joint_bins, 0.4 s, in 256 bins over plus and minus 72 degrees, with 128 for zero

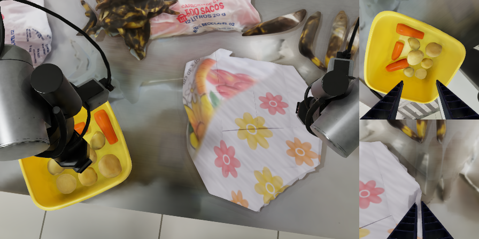R joints 65 -145 -69 -103 -92 62 -34, 444 -298 58, 30 -15 -94, -7 -99 14, 9. L joints 69 140 100 -119 114 89 60, 294 193 150, 0 -1 -100, -59 -81 1, 63. Camera 207 -21 838, 24 3 -97, 13 -99 0

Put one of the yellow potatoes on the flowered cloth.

123 132 126 127 124 133 124 77 128 128 128 128 128 128 128 154
